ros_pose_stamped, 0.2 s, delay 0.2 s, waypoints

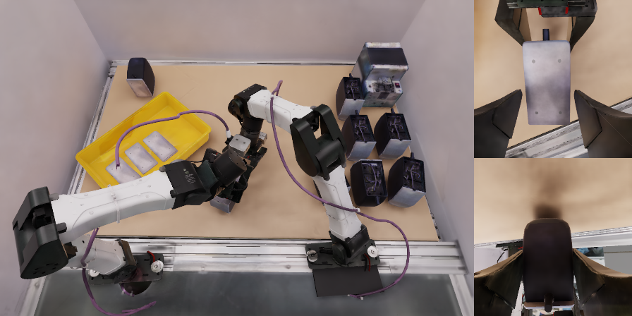R 253 -21 63, -45 23 -86, -49 -87 1, 61. L 192 11 134, 57 -31 -76, -49 -87 -1, 69. Camera -117 -5 842, 47 -2 -88, -6 -100 -1
right_pose: {position: {x: 0.2525, y: -0.0215, z: 0.0630}, orientation: {x: -0.934, y: 0.244, z: 0.254, w: 0.059}}
right_gripper: {position: 0.0612}
left_pose: {position: {x: 0.1925, y: 0.0107, z: 0.1335}, orientation: {x: 0.907, y: -0.240, z: 0.335, w: 0.081}}
left_gripper: {position: 0.0688}

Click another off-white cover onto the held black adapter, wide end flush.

right_pose: {position: {x: 0.2533, y: -0.0216, z: 0.0629}, orientation: {x: -0.935, y: 0.240, z: 0.253, w: 0.058}}
right_gripper: {position: 0.0882}
left_pose: {position: {x: 0.1918, y: 0.0104, z: 0.1326}, orientation: {x: 0.908, y: -0.240, z: 0.335, w: 0.079}}
left_gripper: {position: 0.0797}
